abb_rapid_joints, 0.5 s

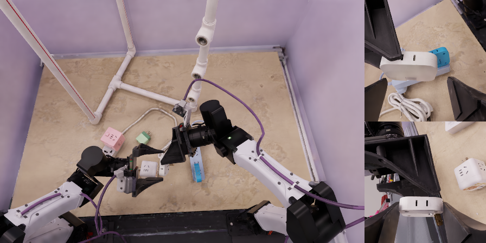R joints 30 80 52 -10 -58 26, 197 -12 196, -7 94 -33, 51 -25 -82, 56. L joints -35 71 20 47 59 33, 174 12 170, -9 -99 -5, -87 10 -48, 84. Camera -9 -49 909, 41 -2 -91, -5 -100 0
T_ROB_R: MoveAbsJ [29.9,79.8,51.5,-10.0,-58.1,26.4], vmax, fine, tool0;
T_ROB_R: g_MoveTo 56.3;
T_ROB_L: MoveAbsJ [-35.2,71.3,19.9,46.8,59.4,33.0], vmax, fine, tool0;
T_ROB_L: g_MoveTo 84.5;

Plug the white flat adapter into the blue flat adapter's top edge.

T_ROB_R: MoveAbsJ [30.6,79.7,51.7,-9.3,-58.7,25.9], vmax, fine, tool0;
T_ROB_R: g_MoveTo 42.3;
T_ROB_L: MoveAbsJ [-35.3,71.4,20.1,46.7,59.4,33.1], vmax, fine, tool0;
T_ROB_L: g_MoveTo 50.8;
